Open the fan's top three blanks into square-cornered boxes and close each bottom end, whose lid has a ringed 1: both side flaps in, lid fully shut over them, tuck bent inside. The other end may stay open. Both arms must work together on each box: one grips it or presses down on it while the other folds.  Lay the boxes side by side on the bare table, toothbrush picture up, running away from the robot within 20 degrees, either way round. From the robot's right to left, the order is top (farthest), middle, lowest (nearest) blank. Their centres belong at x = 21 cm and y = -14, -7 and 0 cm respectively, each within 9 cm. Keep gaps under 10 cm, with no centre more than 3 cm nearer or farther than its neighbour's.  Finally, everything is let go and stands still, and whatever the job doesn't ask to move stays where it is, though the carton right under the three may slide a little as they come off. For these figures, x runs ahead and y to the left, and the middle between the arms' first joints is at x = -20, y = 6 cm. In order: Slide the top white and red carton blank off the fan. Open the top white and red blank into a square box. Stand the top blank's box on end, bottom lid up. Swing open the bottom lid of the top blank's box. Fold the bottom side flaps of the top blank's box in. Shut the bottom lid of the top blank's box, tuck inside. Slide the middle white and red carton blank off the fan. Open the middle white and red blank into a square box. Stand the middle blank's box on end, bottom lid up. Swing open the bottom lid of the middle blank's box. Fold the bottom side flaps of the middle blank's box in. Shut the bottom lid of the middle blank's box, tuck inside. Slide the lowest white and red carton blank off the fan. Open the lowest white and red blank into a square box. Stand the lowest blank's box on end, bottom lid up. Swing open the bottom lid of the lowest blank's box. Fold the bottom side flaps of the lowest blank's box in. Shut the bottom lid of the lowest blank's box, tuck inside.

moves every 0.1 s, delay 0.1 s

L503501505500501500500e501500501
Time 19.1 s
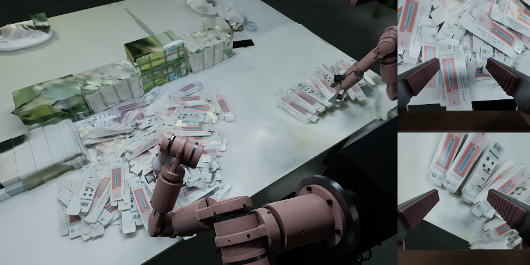C550 R660710482486595527533478592082e710681456 L470710372488595528588497548082e473685318

L512506519502504498500e505502505
L521510536504507497500e510504510
L529513550505509497500e513504515
L537515561506512498500e516503519
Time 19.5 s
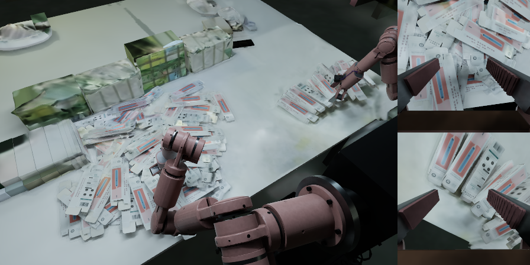C550 R660710482486595527533478592082e710681456 L480714390494593535592492537082e477686323

L543516566507514500500e518502522
L548515568508516502500e520502522
L550514567509517503500e522501522
L552512562509517505500e522500520
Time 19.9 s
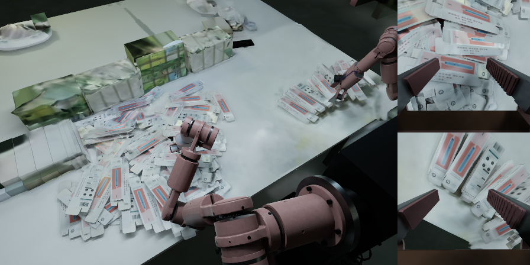C550 R660710482486595527533478592082e710681456 L497719417500589546598491516082e484686330

L549510553509516506500e520499518
L544506543509514506500e517499514
L535504531506511505500e514499511
L522502517503507503500e509500507
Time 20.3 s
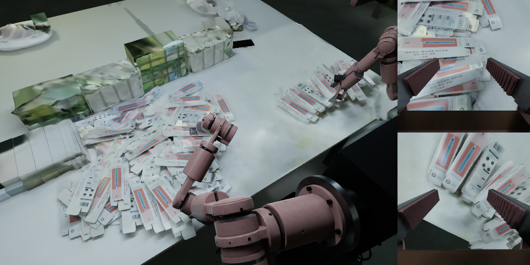C550 R660710482486595527533478592082e710681456 L514723436503583556600500495082e490686337

L510501506502503500500e504501501
L504501500
L502501499
L502501499
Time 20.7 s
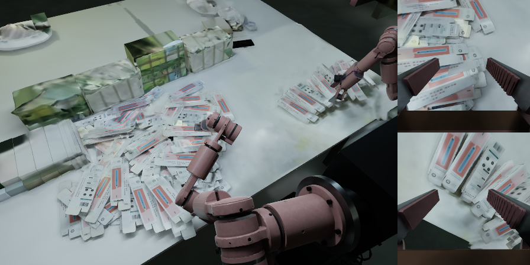C550 R660710482486595527532478592082e709681456 L517723438504582557600500492082e492686338

L503501499
L503501500
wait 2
R497500500e499501499
R487501501499500503500e496503498
R474502503498499508500e493506495
R463504504497499510500e488509493
R454505505496499512500e483510492
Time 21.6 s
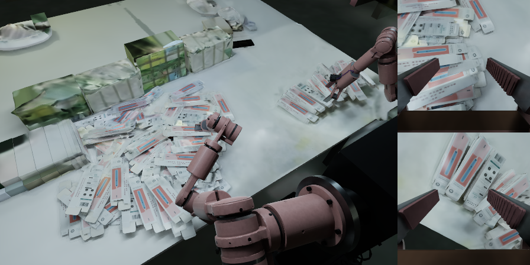C550 R650711484477594525534484593082e706683454 L517723438504582557600500492082e492686338

R444504506496499514500e479511490
R438505507495499515500e475511488
R432505507496499516500e472512485
R428506506496500516500e470511483
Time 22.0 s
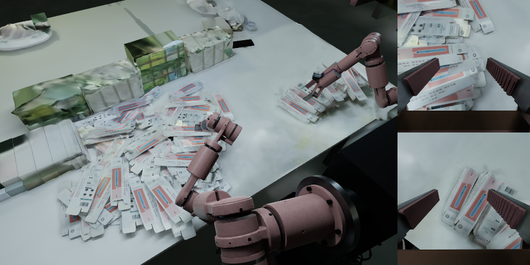C550 R623713488455587519535497594082e696688449 L517723438504582557600500492082e492686338

R426507504496500516500e468509482
R425510502497501515500e467508480
R425512498498501513500e465506478
R425512492499499511500e464503477
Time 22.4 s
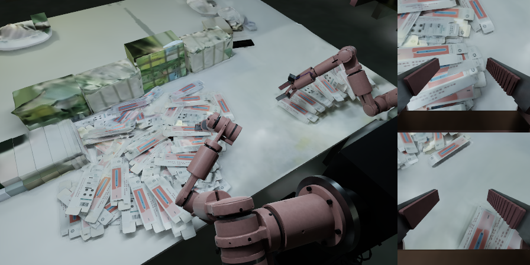C550 R590718490437575517535508593082e682691440 L517723438504582557600500492082e492686338

R426513486500499510500e465501477
R428514480501499509500e467499475
R432512474502498508500e468497475
R435510468503497507500e470495475
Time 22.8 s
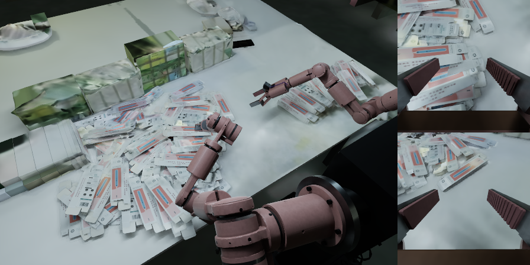C550 R558724483427565518532511594082e668691430 L517723438504582557600500492082e492686338

R440507465504497506500e472493476
R446505462505496505500e474492477
R451501461505496504500e477491479
R458500462505496504500e481491481
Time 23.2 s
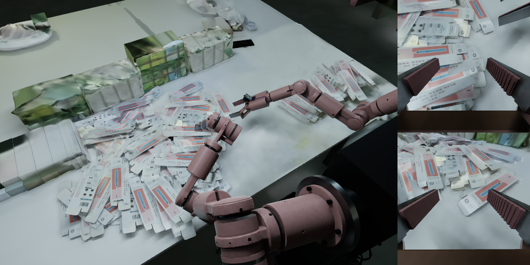C550 R534726467421558518526506596082e657689420 L517723438504582557600500492082e492686338

R466499465505496503500e485493484
R474497472504497503500e488493487
R481496478503497502500e491495490
R490499487e495497495
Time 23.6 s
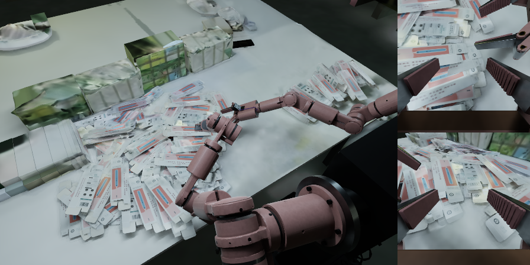C550 R522725455418554518521500598082e651686415 L517723438504582557600500492082e492686338

R496499495e498499498
hold
hold
hold
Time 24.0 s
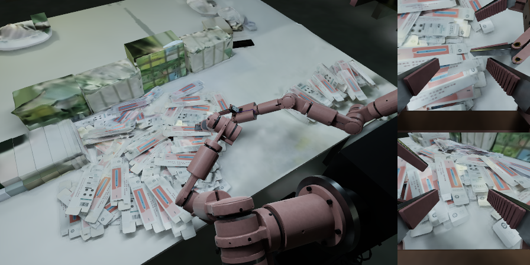C550 R521725454417554518521500598082e650685414 L517723438504582557600500492082e492686338

hold
R495503500500500501466 L501505500500500500460
R490506499500500501466 L503509501500500500460
R489508498500501500474 L503511501499500500465
R493504499500500500492 L502506500500500500485
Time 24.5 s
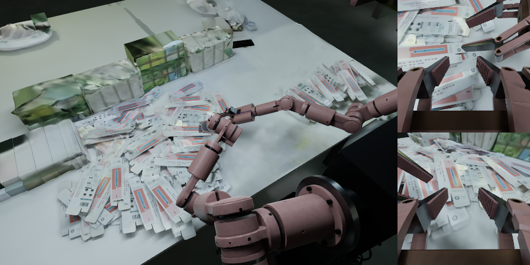C550 R518727453417553518522500598047e648683414 L517726438504582557600500492039e493687337

R493504499500500500473 L502506500500500500462
R490506499500501501474 L503510501500500500464
R489507499500500501482 L503510501500500501477
R493505499 L502507500
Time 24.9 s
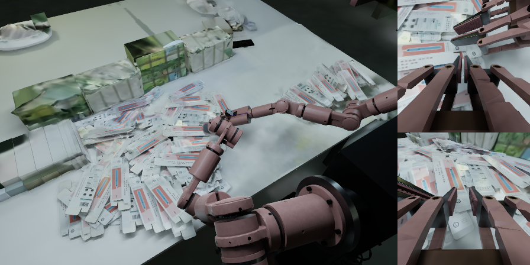C550 R514730453417552519522500598020e645679415 L518729439504582557600501492000e494688336

R495508499 L502508500
R494510499 L501511500
R496508499 L501509500
R499508500 L500508500
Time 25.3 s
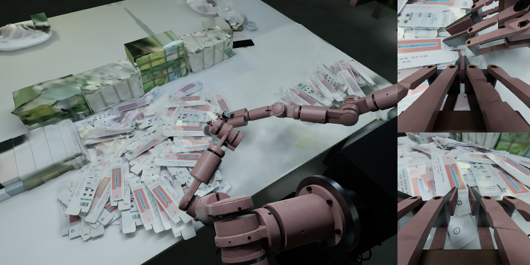C550 R512733453417552518521500598020e642676416 L519732439504582557600501492000e495689335

R502510500 L500510500
R505508500 L500510499
R506505501 L500508497
R507503501 L500504498
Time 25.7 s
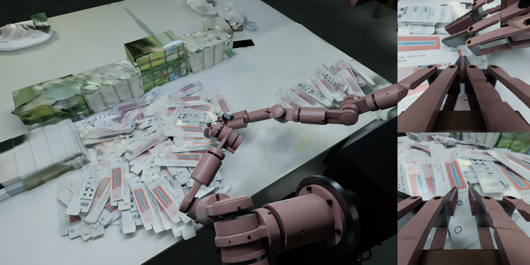C550 R513735453416551518521500598020e643676416 L519735439504581558600501492000e495690334

R509504502
R511503503
R513503503
R511503503
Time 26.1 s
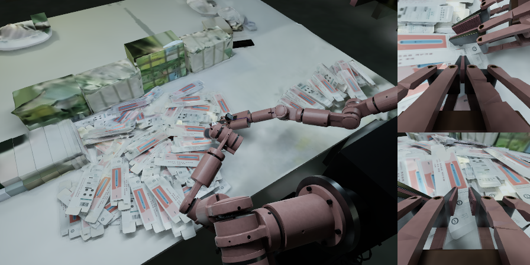C550 R517736454416551518522501598020e647682416 L519736439504581558600501492000e495690334

R511503503
R513504502
R513504503
R514504503
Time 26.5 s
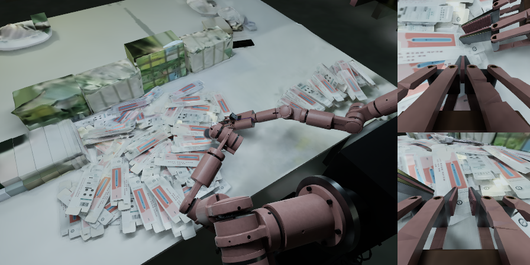C550 R522737455416551518522500598020e652687415 L519736439504581558600501492000e495690334

R514505502
R511504502
R511503502
R514503502
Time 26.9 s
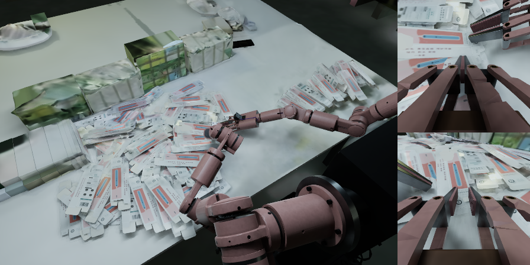C550 R527737456416551519522501598020e657691414 L519736439504581558600501492000e495690334

R515503503
R514504503
R514504503
R515503502
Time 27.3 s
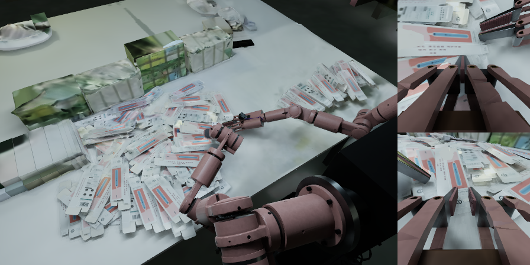C550 R533738457416551519522500598020e662694414 L519736439504581558600501492000e495690334

R513503502
R512503502
R514502503
R515501503
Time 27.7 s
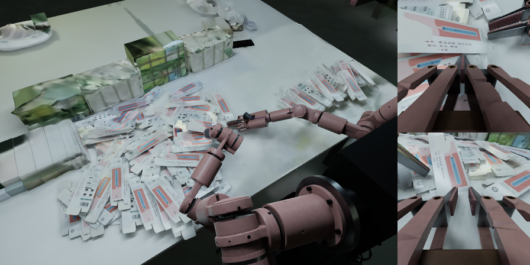C550 R538739458416551519522500598020e667697413 L519736439504581558600501492000e495690334

R514502503
R514502502
R515502502
R515502503
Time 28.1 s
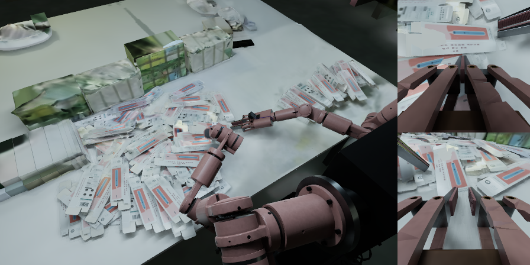C550 R544739458416551519522500598020e672699413 L519736439504581558600501492000e495690334

R513502503
R513502503
R514502502
R515502502
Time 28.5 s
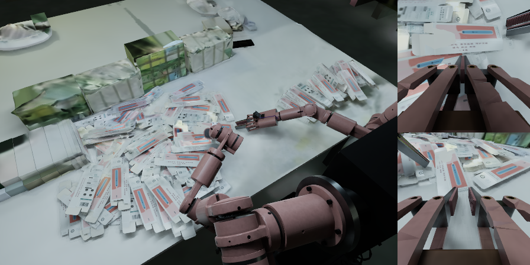C550 R550739459416551518521500598020e678701413 L519736439504581558600501492000e495690334

R515502503
R515502503
R515502503
R514503503
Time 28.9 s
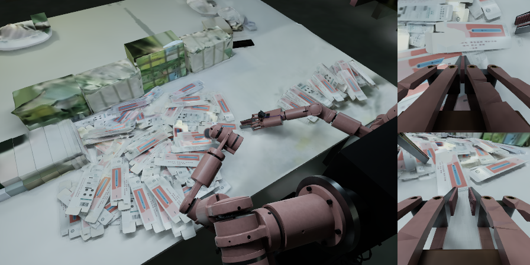C550 R556739460416551518521500598020e683703413 L519736439504581558600501492000e495690334

R513502502
R514502502
R515502503
R515502503
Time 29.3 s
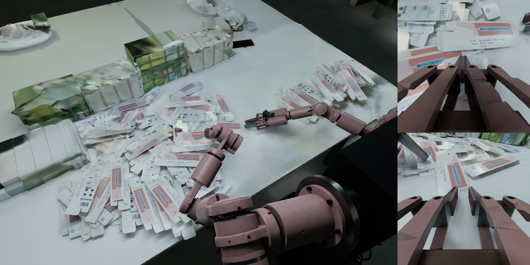C550 R561739461416551518522500598020e688704414 L519736439504581558600501492000e495690334

R514502502
R514502502
R515502503
R515502503
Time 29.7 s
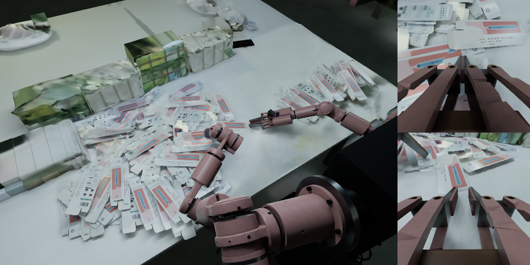C550 R567738462416551519522500598020e693705414 L519736439504581558600501492000e495690334

R514502502
R514502502
R514502502
R514502503
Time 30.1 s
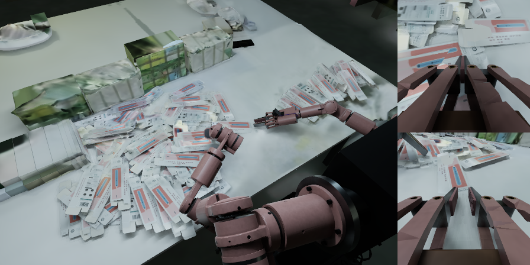C550 R573738463416551519522500598020e699705415 L519736439504581558600501492000e495690334

R514502503
R515502503
R515502502
R515502502
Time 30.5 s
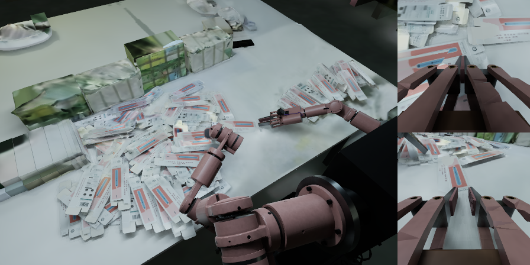C550 R579738464416551519522500598020e704705415 L519736439504581558600501492000e495690334

R514502502
R514503503
R514502503
R515502502
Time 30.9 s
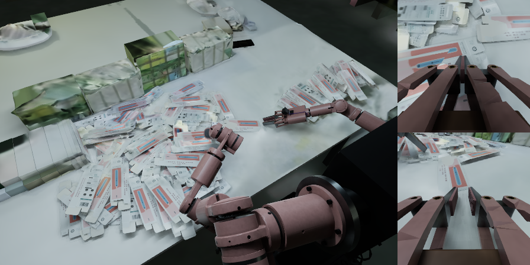C550 R585738466416550519522500598020e710704416 L519736439504581558600501492000e495690334

R515502502
R514502502
R514502502
R515502502
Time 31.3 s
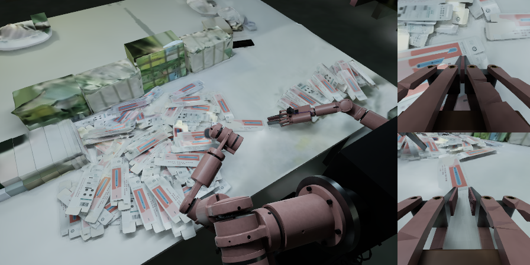C550 R590738467416550519522500598020e715704416 L519736439504581558600501492000e495690334

R514502503
R510502502 L500495499
R507502501 L500489499
R503502500 L500492501
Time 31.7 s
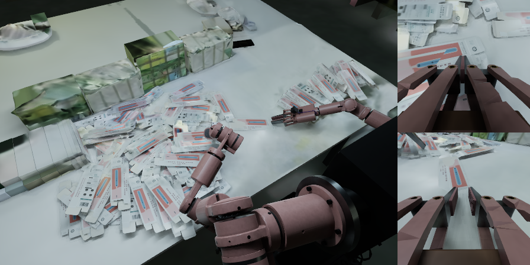C550 R595738467416550519522500598020e719703416 L519735438504582557600501492000e495690334

R501499500 L504494504
R501496500 L508492505
R501494500 L509491507
R501493500 L509491507
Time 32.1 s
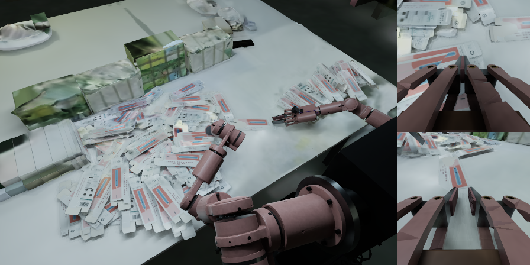C550 R595738467416552518522500598020e719702417 L522732440504582557600501492000e496689337

R495494499500499498516 L509494506
R489495498500497495516 L509497507
R487494498500496495511 L508498506
R487494498500496495500 L508497506
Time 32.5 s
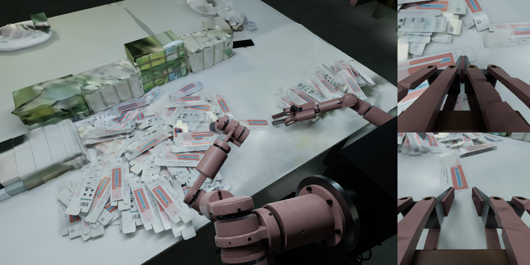C550 R593736466419557515518499598035e715702421 L525730442504582557600501492000e499687340

R487494499500496495500 L509497507
R489495499500497496500 L507498505
R489496499500497496516 L507499505
R487497498500496496516 L508499506
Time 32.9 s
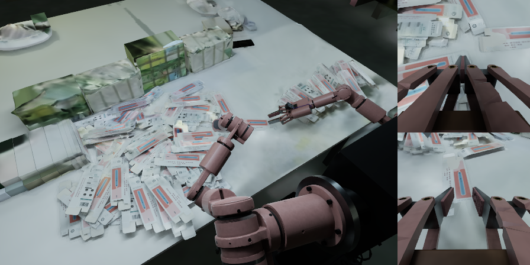C550 R588735466423563511513498599040e707701428 L529730445504582557600501492000e501686343

R486498498500497495511 L509498506
R486498498500497495500 L509499506
R485496498501496496500 L509499506
R486497498500496496500 L508499506
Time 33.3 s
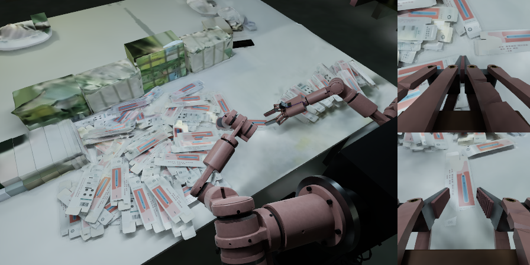C550 R582735465428569507507498600050e698698433 L532729447504582557600501492000e504684345

R486499497500497495516 L508499506
R486500498500497495516 L508500506
R486499497500496496511 L508500506
R486499498500496495500 L508500506
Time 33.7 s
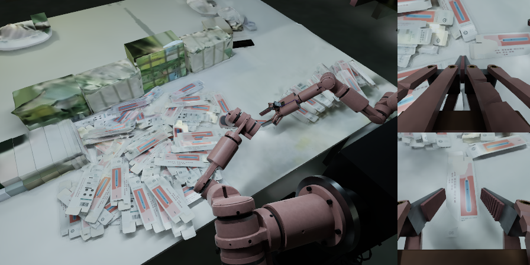C550 R576735463433574503502498600065e688695437 L536729450504582557600501492000e507683347

R487499498500497495500 L508500505
R487498499500497496500 L507499505
R492500498500498498500 L505499503
R493500499500498498517 L504500503
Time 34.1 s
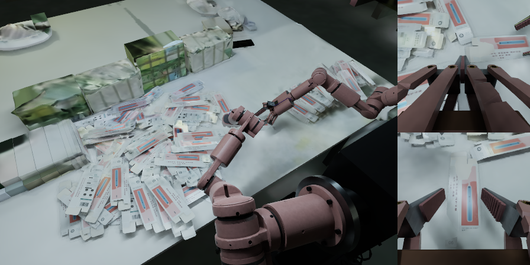C550 R571734463437578500498498600065e680690440 L539729452504582557600501492000e509681349

R493502498500497496517 L504502504
R492502498500497496512 L504502503
R492502499500498497500 L504501503
R493501499500498497500 L504501503
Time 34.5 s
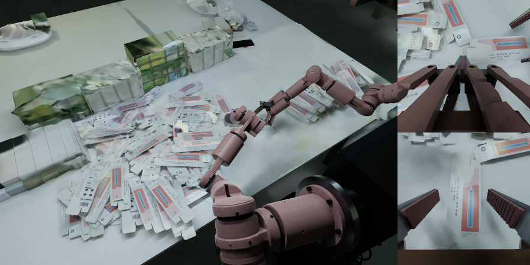C550 R568736462442582497493499600081e674687441 L541730453504582557600501492000e511681350

R494501499500498497500 L504501502
R495501499500498498500 L503501502
R495501499499498498500 L503501502
R496501499499499498500 L502500502
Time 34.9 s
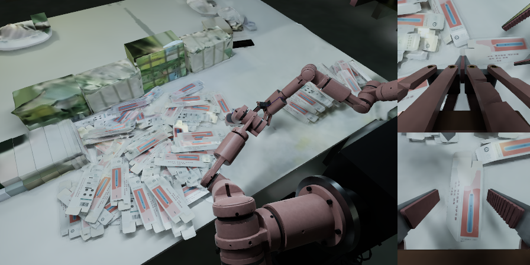C550 R566737462445584495491500600081e670684442 L542731454504582557600501492000e512680350

R496500499500499498500 L502500502
R496501499 L502501502
R498500499
R500501500 L500501500
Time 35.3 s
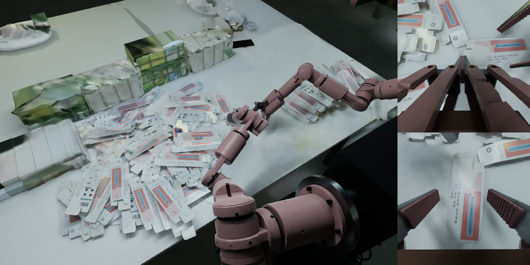C550 R565737461447585494490500599081e667682442 L543731455504582557600501492000e512680351

R500503500 L500502500
R500503500 L500502500
R500502500 L500502500
R500502500 L500502500
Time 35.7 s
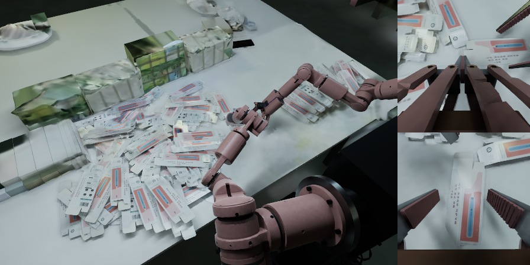C550 R565738461447584495490500599081e667683442 L543731455504582557600501492000e513680351

R500503500 L500502500
R500503500 L500502500
R500502500 L500502500
R500502500 L500502500
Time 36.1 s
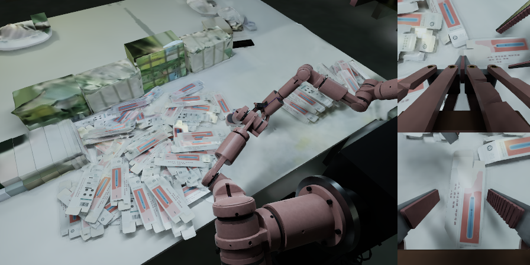C550 R565739461447584495490500599081e667683441 L543732455504582557600501492000e513680351

R500502500 L500503500
R500502500 L500502500
R500503500 L500502500
R500502500
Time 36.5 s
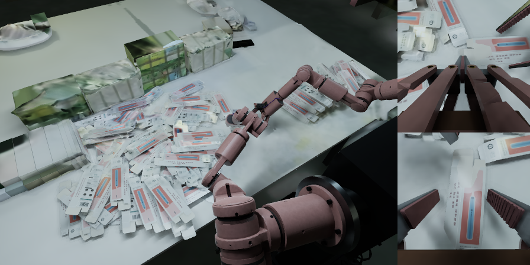C550 R565740462447584495490500599081e667683441 L543733455504582557600501492000e513680350

hold
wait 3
R500502501500503500500 L501502504
R500504503500506499500 L502503507
R500503503500506500500 L503501507
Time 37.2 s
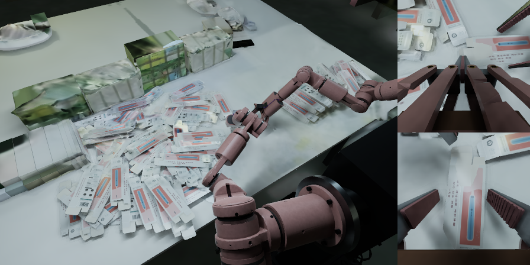C550 R565741462447585497494500600081e667684440 L543735456503582557600501492000e513680351

R500502502500505500500 L503501506
R501503501 L502501506
R501502500 L501501506
R502502500 L502501506
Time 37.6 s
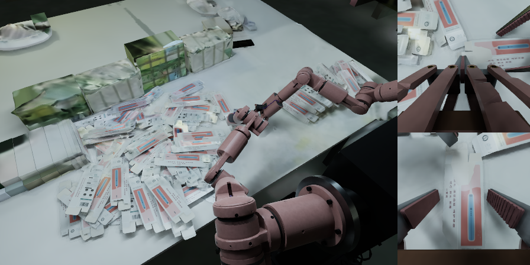C550 R565742463447585499499500600081e668685439 L544735459503582557600501492000e515678353

R502502500 L502501505
R501502500 L502501504
R501502500 L501501504
L501500503
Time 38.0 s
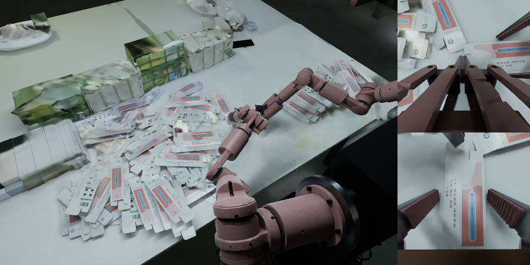C550 R566743462447585499499500600081e668685439 L545736461503582557600501492000e516676354

R501501500 L501500502
L501500503
L501500503
R501500500 L501500502
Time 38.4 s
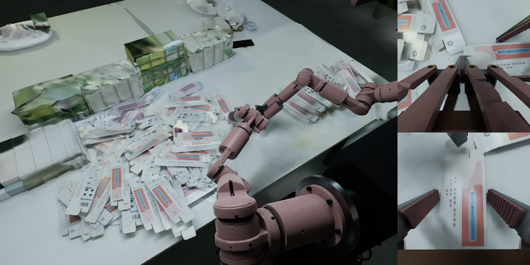C550 R566743462447585499499500600081e668685439 L545736462503582557600501492000e517675355

R501501500 L501501502e496495503
R501501500 L501501502e496494504
L499500503
R501501500 L500500503
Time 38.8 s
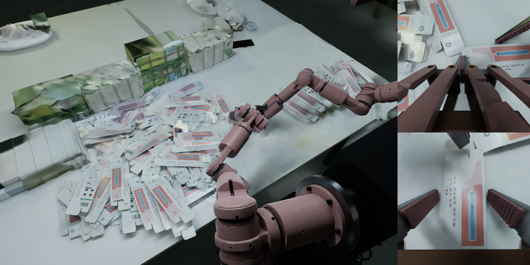C550 R566743463447585499499500600081e669686439 L546736463504582557600501492000e516674356

L501500502
L500500502
R501501500 L501500502
R502501500 L501500502
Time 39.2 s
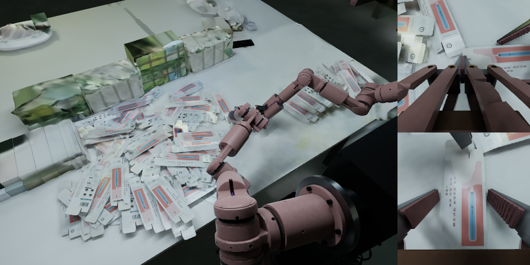C550 R566743463447585499499500600081e669686439 L546737464503582557600501492000e517673357

L501500502
L500500502
hold
hold
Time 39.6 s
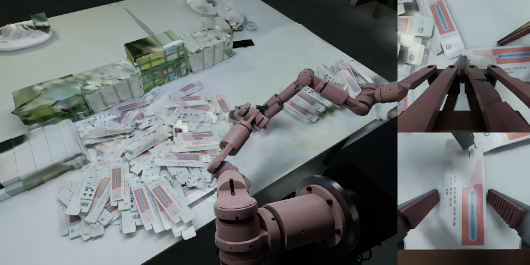C550 R566743462447585499499500600081e669686439 L546737464503582557600501492000e517672357

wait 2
R500500501500500500491 L500501500
R501500502500500500491 L500502499
R501500502500500500493
R501500501500500500487
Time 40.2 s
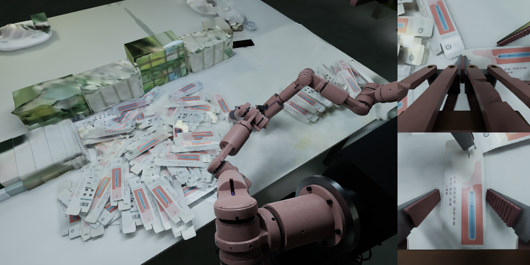C550 R566743463447585499498500600078e669686439 L546737464504582557600501492000e517672357

R501499500500500500487 L500502499
R501499500500500500487 L500502499
R503500498500500500489 L500502499
R502499500500500500489
